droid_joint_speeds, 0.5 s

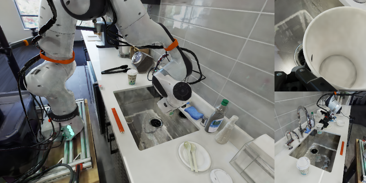R joints -25 19 3 -126 66 133 51, 570 -99 116, 39 57 -73, 81 -59 -3, 76. Camera 126 -602 628, 33 76 -56, 93 -36 6

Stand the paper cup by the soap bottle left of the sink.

[0.10, -0.14, 0.10, -0.22, 0.03, 0.01, -0.10, 0.13]
